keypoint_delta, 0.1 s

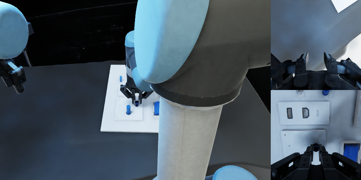R 8 674 570, 0 100 -1, 100 0 -3, 12. L -317 412 406, -2 100 0, 82 2 -57, 36. Camera 723, 0 73 68, 100 0 0

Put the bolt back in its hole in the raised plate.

R500489499512500502488500503 L500500500496500503504500497
